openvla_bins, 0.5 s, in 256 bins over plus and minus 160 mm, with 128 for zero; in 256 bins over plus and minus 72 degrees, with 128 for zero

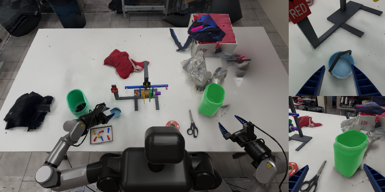R 466 140 972, -35 -62 70, 93 -34 16, 102. L -229 107 1183, 58 -23 78, 71 61 -34, 50. Camera 1157, -1 -51 -86

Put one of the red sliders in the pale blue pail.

128 128 128 128 128 128 255 118 154 121 122 126 127 125
